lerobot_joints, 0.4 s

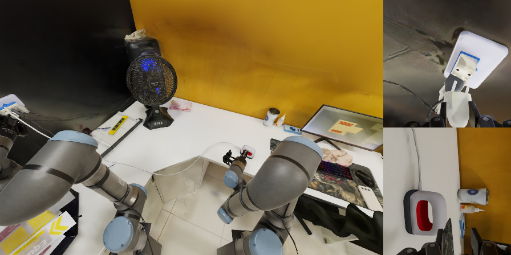R joints -44 -108 -155 22 23 -32, 497 -336 145, 80 -50 -34, 29 -18 94, 37. L joints -1 -102 -107 25 31 -110, 377 872 483, 87 49 -4, -16 35 92, 29. Camera -73 11 965, 69 3 -73, 6 -100 2
{"right_j1.pos": -44.1, "right_j2.pos": -107.9, "right_j3.pos": -154.5, "right_j4.pos": 22.1, "right_j5.pos": 23.0, "right_j6.pos": -32.0, "right_grip.pos": 42, "left_j1.pos": -1.4, "left_j2.pos": -101.9, "left_j3.pos": -107.2, "left_j4.pos": 25.1, "left_j5.pos": 30.6, "left_j6.pos": -109.6, "left_grip.pos": 33}

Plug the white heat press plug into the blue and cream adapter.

{"right_j1.pos": -44.1, "right_j2.pos": -107.9, "right_j3.pos": -154.5, "right_j4.pos": 22.1, "right_j5.pos": 23.0, "right_j6.pos": -32.0, "right_grip.pos": 42, "left_j1.pos": -1.3, "left_j2.pos": -102.7, "left_j3.pos": -104.7, "left_j4.pos": 19.8, "left_j5.pos": 28.8, "left_j6.pos": -105.8, "left_grip.pos": 0}
